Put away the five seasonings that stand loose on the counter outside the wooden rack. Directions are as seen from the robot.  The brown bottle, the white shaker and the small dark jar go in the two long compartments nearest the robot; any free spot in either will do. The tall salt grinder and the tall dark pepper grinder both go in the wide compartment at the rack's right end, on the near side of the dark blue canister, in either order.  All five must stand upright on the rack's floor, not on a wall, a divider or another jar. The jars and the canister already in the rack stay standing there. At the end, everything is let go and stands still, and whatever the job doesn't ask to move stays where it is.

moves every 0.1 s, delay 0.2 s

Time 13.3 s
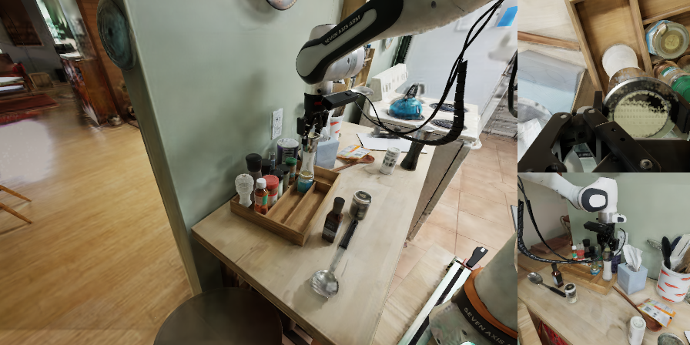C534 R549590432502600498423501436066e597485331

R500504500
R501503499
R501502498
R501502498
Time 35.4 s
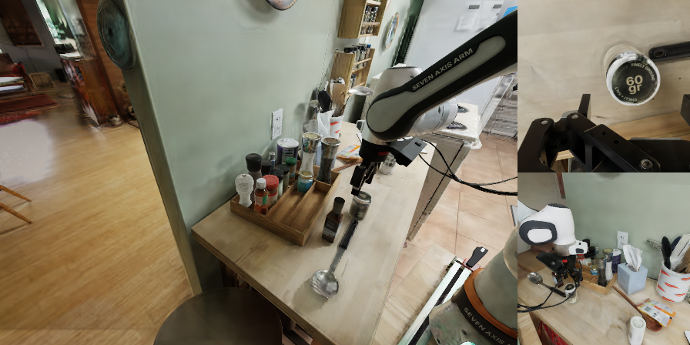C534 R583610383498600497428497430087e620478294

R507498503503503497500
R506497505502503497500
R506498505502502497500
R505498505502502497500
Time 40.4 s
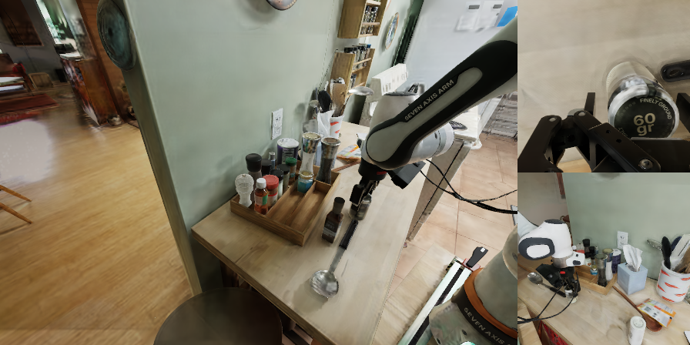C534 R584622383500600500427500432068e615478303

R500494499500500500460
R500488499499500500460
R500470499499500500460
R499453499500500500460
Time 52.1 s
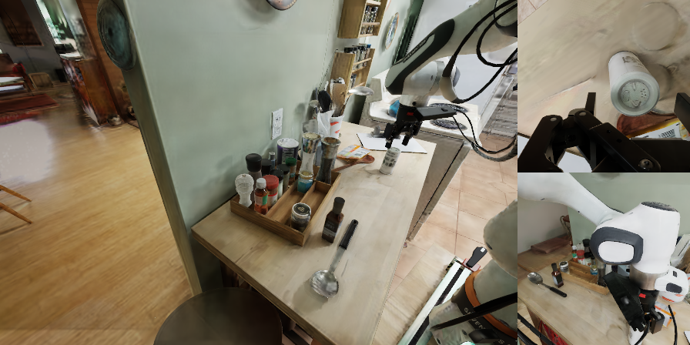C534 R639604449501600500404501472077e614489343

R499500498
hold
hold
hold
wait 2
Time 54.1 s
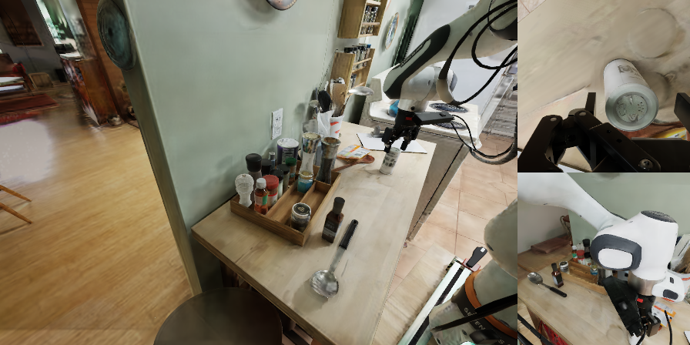C534 R639609447500600497404499472077e614490345

R501516505
R501515505
R500512505
R500509505
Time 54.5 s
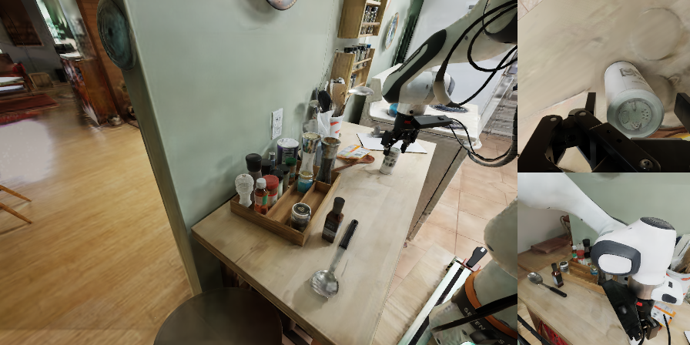C534 R639612447500600497404499472077e613491346

R500507505
R500506505503500500500
R500506505503500500500
R500506504
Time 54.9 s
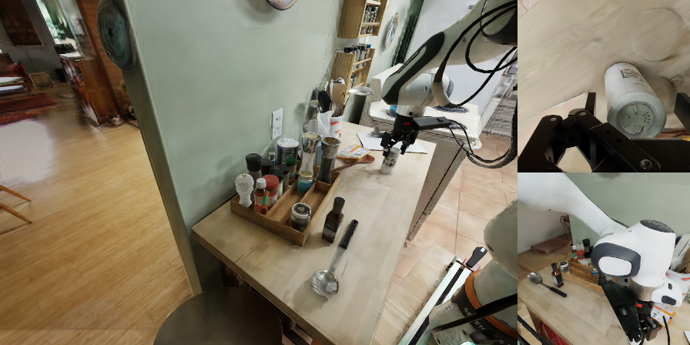C534 R639613447500600498404499472077e613491346

R501504502
R502502501
R502500501
hold
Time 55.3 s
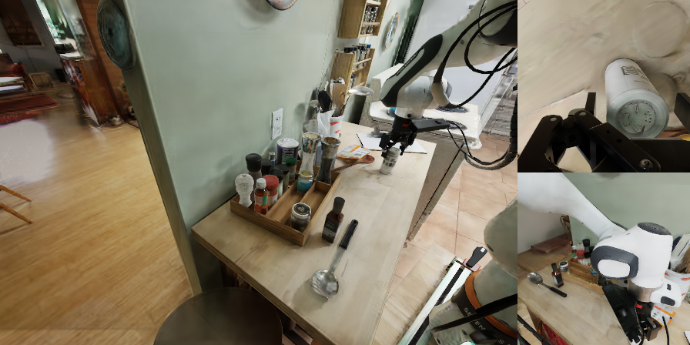C534 R639615448500600500404500472077e613492347

hold
hold
hold
hold
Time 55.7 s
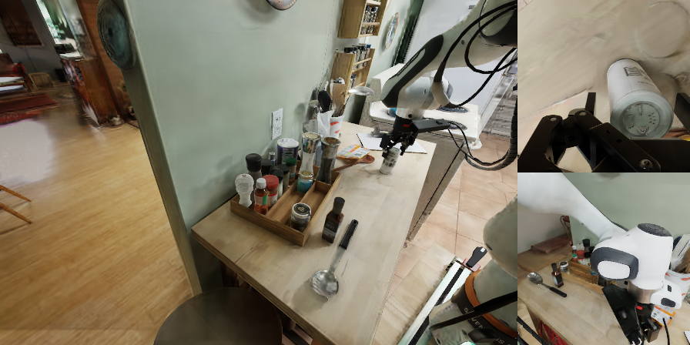C534 R639615448500600500404500472077e613492347

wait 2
R500499500500500500460
R500499500500500500460
R500499500500500500460
R500499500500500500460
R500493500500500500460
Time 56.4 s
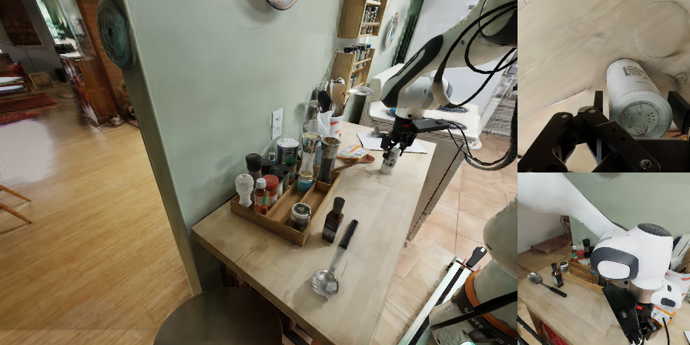C534 R639615448500600500404500472053e613492347

R500486500500500500460
R500468500500500500460
R500451499500500499460
R496435493
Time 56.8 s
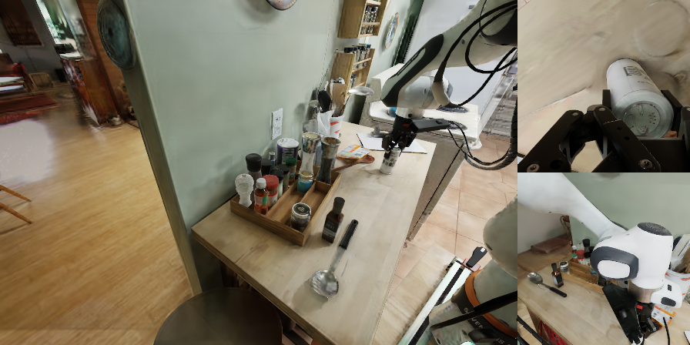C534 R639613449500600501404500472051e614491345

R493425487
R479434474497500498490
R466448463497500498490
R450470450497499498490
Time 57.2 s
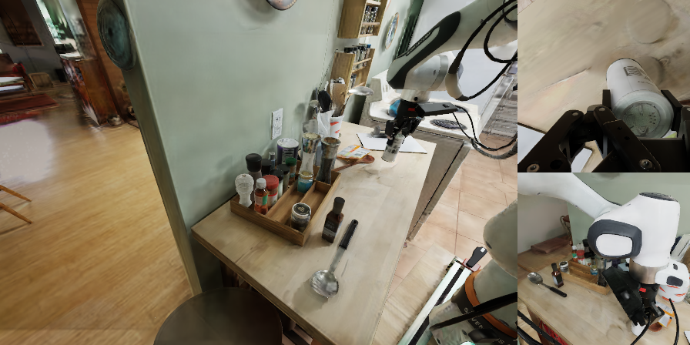C534 R636594449499600502405499470051e614486337

R440487439497499498490
R434497431497498498490
R433499427498498498490
R434498428500497498490
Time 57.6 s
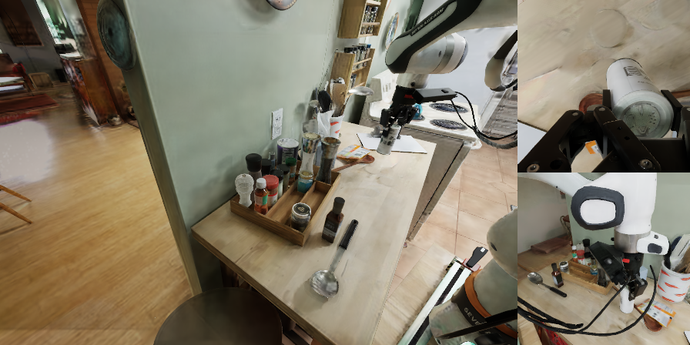C534 R616587435498600500406498466051e614481322

R435497430501497497490
R436497434502497497490
R436498437502497498490
R435498441502497498490
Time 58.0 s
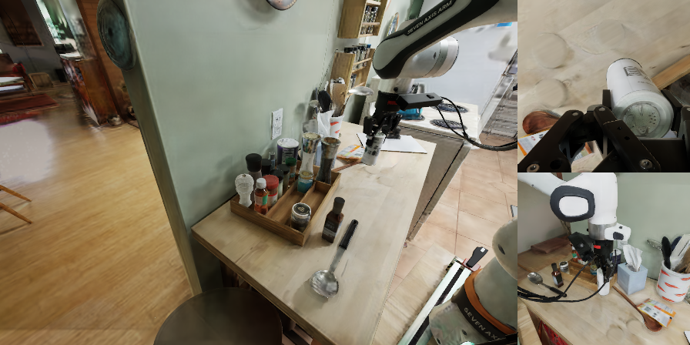C534 R594586416499600498408498461051e615478308

R434499445503497498490
R431499450503497498490
R428499453502498499490
R426500458501498500490
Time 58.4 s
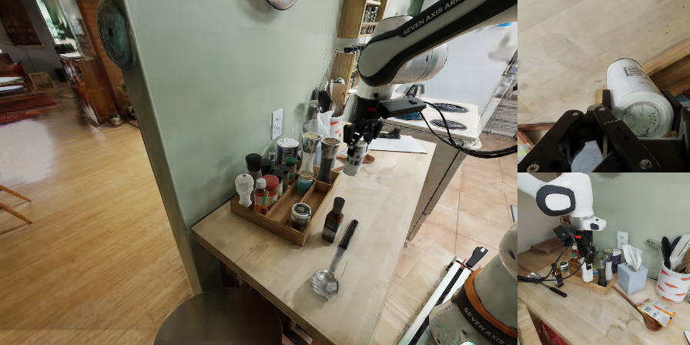C534 R575586402500600499410500455051e616478299

R425502462501499500490
R434508468
R442514473501501500490
R463522482
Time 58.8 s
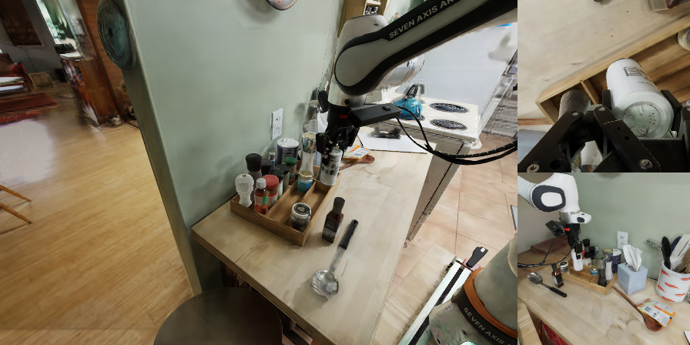C534 R552586389500600500413500451051e615478296

R480529489
R494530494
R501529495
R502524494
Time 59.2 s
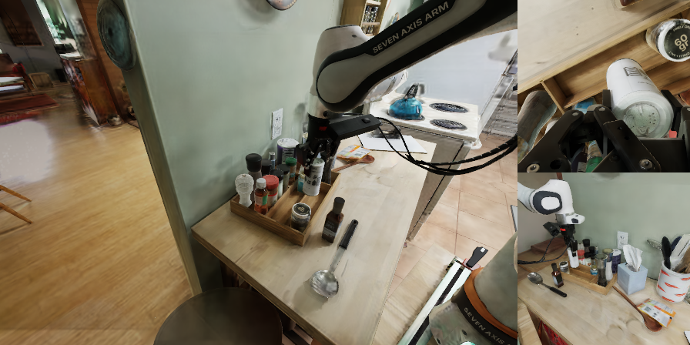C534 R543592384500600501413500450051e612478298

R502519494
R501512495
R500507496
R499504497
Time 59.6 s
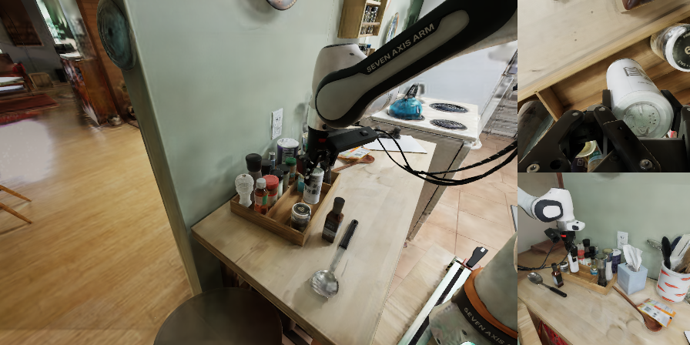C534 R544598383500600500413500450051e611478301

R498503497
R498502497
R498501498
hold
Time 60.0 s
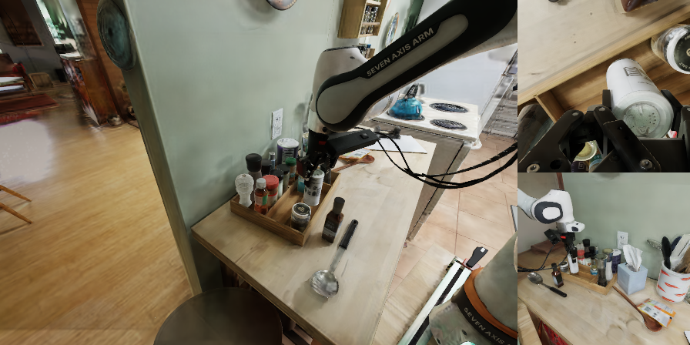C534 R543599382500600500412500452051e611478301

hold
hold
hold
hold
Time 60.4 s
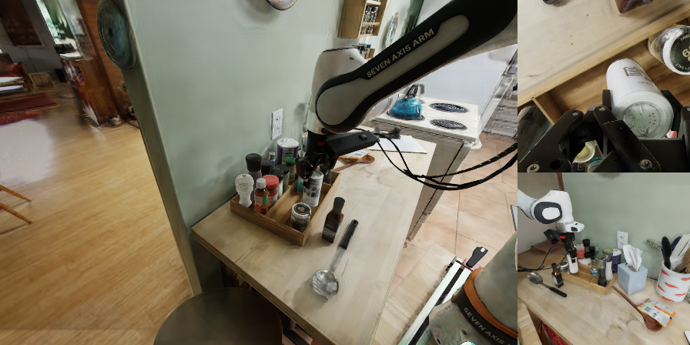C534 R543599382500600500412500453051e611478301

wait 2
R500503501
R499506501
R499507502
R499509501
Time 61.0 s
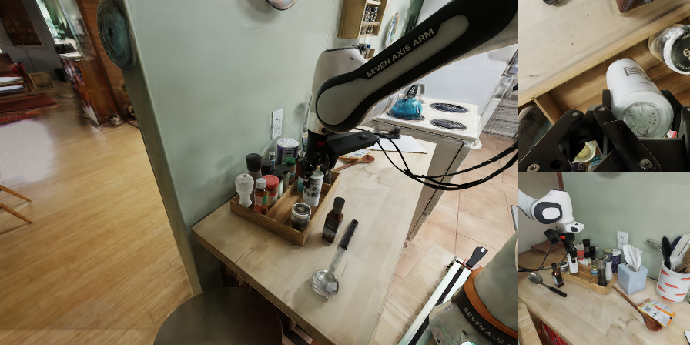C534 R543600382500600500412500453051e610478301

R500510501
R500509501
R501509500
R501509500
